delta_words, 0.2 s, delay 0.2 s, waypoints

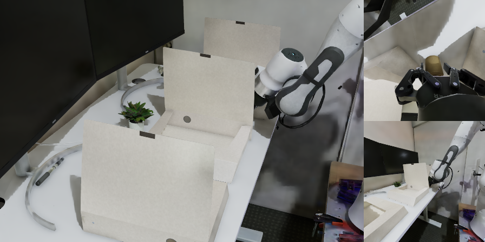R 220 718 1280, -37 86 36, -69 1 -73, 68. Camera 745, 0 50 87, 100 -1 0

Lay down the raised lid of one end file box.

R right 2 up 4 tipaway 0 open 1
